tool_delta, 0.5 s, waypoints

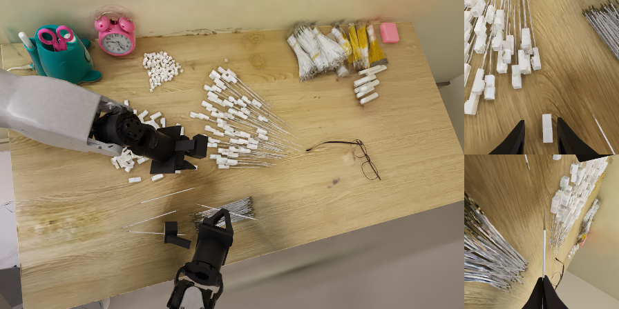R 156 714 68, 37 51 78, -2 -83 55, 1. L 83 740 189, 71 70 -6, -9 1 -100, 27. Camera 776, 23 94 27, 97 -24 0

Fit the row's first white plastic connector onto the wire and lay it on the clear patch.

R502502501500500500499 L483505506502499497501
